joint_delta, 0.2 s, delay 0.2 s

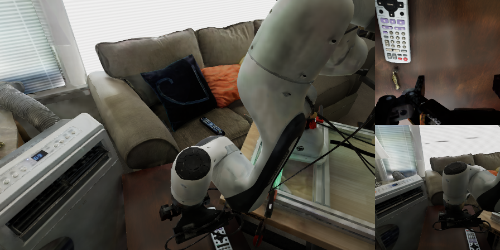R joints 98 39 -26 -139 14 166 105, 214 379 113, 17 -18 -97, 68 73 -2, 89. Camera 39 697 765, 36 -69 -63, -89 -46 0

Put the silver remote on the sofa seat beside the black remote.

R620553475561505427639500
